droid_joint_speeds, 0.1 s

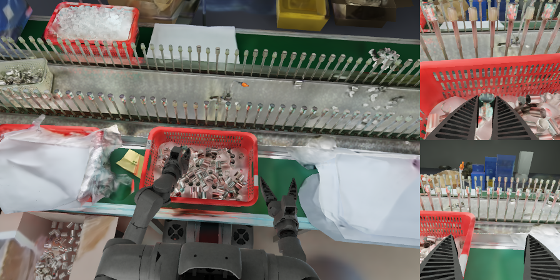R joints -144 3 9 -165 4 -25 7, 347 -256 286, 92 2 -40, 3 -100 3, 119. L joints 89 17 9 -140 -32 64 26, 504 146 163, 78 -11 -62, -14 -99 0, 25. Camera -7 11 1338, 44 1 -90, 7 -100 2

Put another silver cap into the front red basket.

[0.00, 0.00, 0.00, 0.00, 0.00, 0.00, 0.00, 0.01, 0.14, 0.15, -0.01, 0.14, -0.09, -0.12, -0.08, 0.83]
